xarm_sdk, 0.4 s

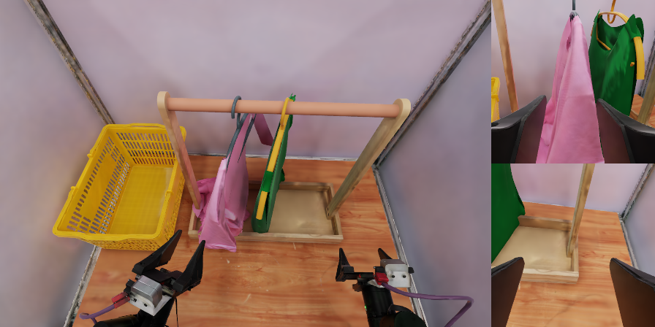R 243 -283 305, 100 0 -2, 0 -99 13, 89. L 222 128 412, 87 -31 39, -34 -94 2, 55. Camera 50 -1 949, 58 2 -82, 4 -100 0
right.set_servo_cartesian([243.3, -282.9, 304.5, 100.1, -82.6, 80.0])
right.set_gripper_position(850)
left.set_servo_cartesian([222.2, 128.4, 411.8, 3.5, -66.8, 156.7])
left.set_gripper_position(521)

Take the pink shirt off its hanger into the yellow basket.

left.set_servo_cartesian([212.9, 122.1, 455.8, -0.5, -55.5, 163.7])
left.set_gripper_position(513)
